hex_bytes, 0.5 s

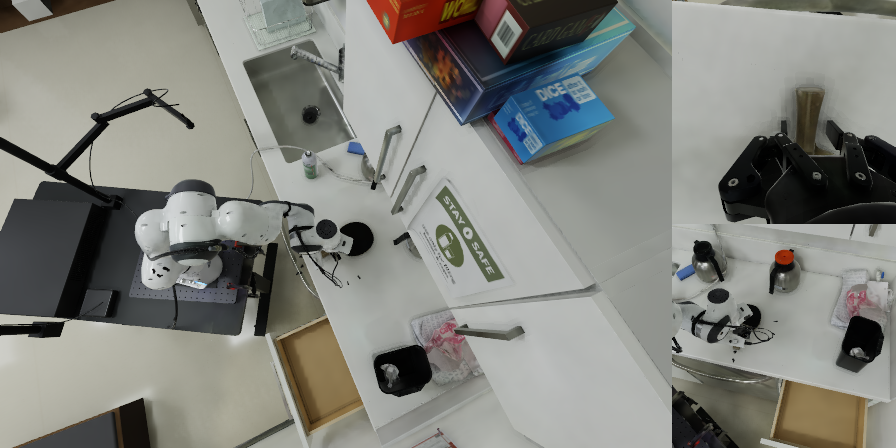R -19 1283 297, 3 100 2, -46 -1 89, 57. Camera 1296, 0 95 31, 100 0 0

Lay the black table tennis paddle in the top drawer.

80E8027DF80C8047FFFF2
